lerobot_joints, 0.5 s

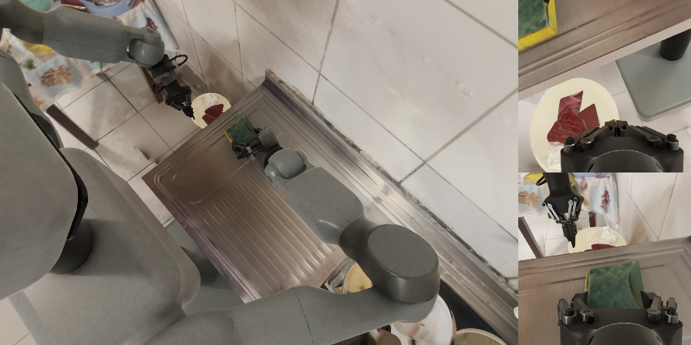R joints 30 64 -97 101 83 -8 -3, 416 145 20, 11 71 -69, 99 -17 -1, 75. L joints 150 12 -81 -95 -10 -16 43, 352 339 -48, 3 -44 -90, -94 30 -18, 3. Camera 160 -210 949, 21 24 -95, 74 -67 0
{"right_j1.pos": 29.7, "right_j2.pos": 63.9, "right_j3.pos": -97.4, "right_j4.pos": 100.6, "right_j5.pos": 82.6, "right_j6.pos": -7.8, "right_j7.pos": -2.6, "right_grip.pos": 84, "left_j1.pos": 149.5, "left_j2.pos": 12.5, "left_j3.pos": -81.1, "left_j4.pos": -95.4, "left_j5.pos": -10.0, "left_j6.pos": -16.1, "left_j7.pos": 42.5, "left_grip.pos": 4}

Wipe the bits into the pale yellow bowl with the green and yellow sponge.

{"right_j1.pos": 28.6, "right_j2.pos": 63.0, "right_j3.pos": -98.4, "right_j4.pos": 100.1, "right_j5.pos": 81.1, "right_j6.pos": -6.2, "right_j7.pos": -3.0, "right_grip.pos": 100, "left_j1.pos": 148.9, "left_j2.pos": 11.1, "left_j3.pos": -81.2, "left_j4.pos": -92.9, "left_j5.pos": -9.6, "left_j6.pos": -19.7, "left_j7.pos": 43.8, "left_grip.pos": 0}
